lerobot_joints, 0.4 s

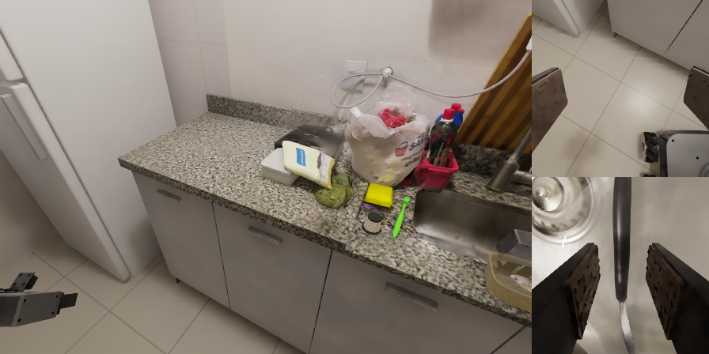R joints 96 -51 -80 -75 58 82 16, 514 -708 63, 16 -6 -98, -36 -93 0, 30. L joints 111 117 -80 -145 12 88 -7, 366 459 196, 56 4 -83, 3 -100 -3, 78. Torso joints 199. Base. Camera 81 -1 716, 82 0 -58, 0 -100 -1
{"right_j1.pos": 95.5, "right_j2.pos": -51.3, "right_j3.pos": -79.5, "right_j4.pos": -74.5, "right_j5.pos": 58.1, "right_j6.pos": 82.2, "right_j7.pos": 16.3, "right_grip.pos": 38, "left_j1.pos": 111.1, "left_j2.pos": 116.9, "left_j3.pos": -80.5, "left_j4.pos": -145.2, "left_j5.pos": 12.1, "left_j6.pos": 87.6, "left_j7.pos": -7.2, "left_grip.pos": 100, "t1.pos": 199.0, "forward.pos": 0.0, "left.pos": 0.0, "turn_left.pos": 0.0}

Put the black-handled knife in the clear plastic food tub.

{"right_j1.pos": 95.9, "right_j2.pos": -51.9, "right_j3.pos": -80.1, "right_j4.pos": -73.6, "right_j5.pos": 57.6, "right_j6.pos": 81.3, "right_j7.pos": 15.9, "right_grip.pos": 38, "left_j1.pos": 111.1, "left_j2.pos": 116.9, "left_j3.pos": -80.5, "left_j4.pos": -145.2, "left_j5.pos": 12.1, "left_j6.pos": 87.6, "left_j7.pos": -7.2, "left_grip.pos": 100, "t1.pos": 199.0, "forward.pos": 0.0, "left.pos": 0.0, "turn_left.pos": 0.0}
